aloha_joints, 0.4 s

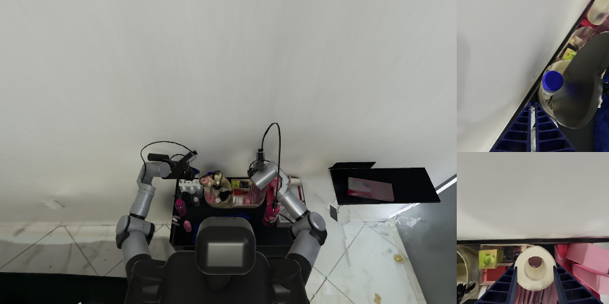R joints -58 -41 31 -88 -39 82 -50, 563 -197 206, 57 1 -82, 2 -100 0, 44. L joints -55 36 -15 -63 73 68 132, 574 117 205, 39 -62 -68, -82 -57 4, 7. Camera -113 -26 1412, 56 -1 -83, 0 -100 1
[-0.955, 0.626, -0.269, -1.105, 1.283, 1.187, 2.310, 0.07, -1.004, -0.718, 0.548, -1.541, -0.682, 1.433, -0.876, 0.42]

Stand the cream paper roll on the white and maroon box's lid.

[-0.900, 0.720, -0.269, -1.395, 1.226, 1.275, 2.045, 0.00, -0.952, -0.844, 0.460, -1.665, -0.787, 1.488, -0.912, 0.36]
